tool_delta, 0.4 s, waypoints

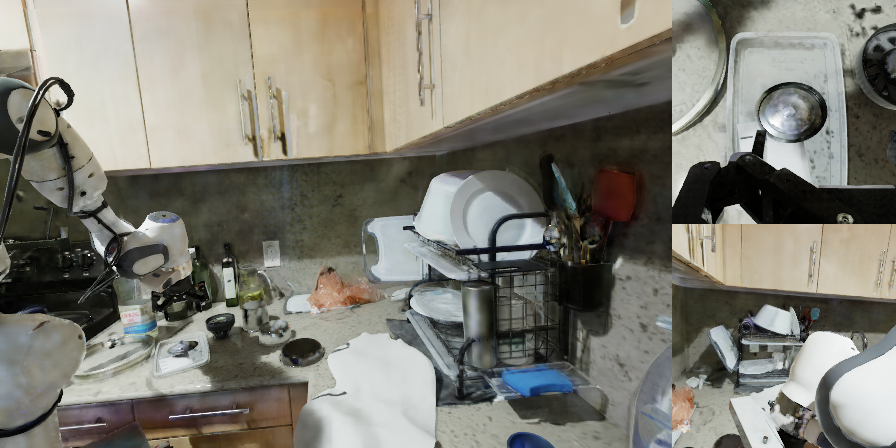R -483 364 930, -16 90 41, 91 -3 42, 88. Camera 499, -1 13 99, 100 7 0

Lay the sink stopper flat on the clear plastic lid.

R486488491503497502501
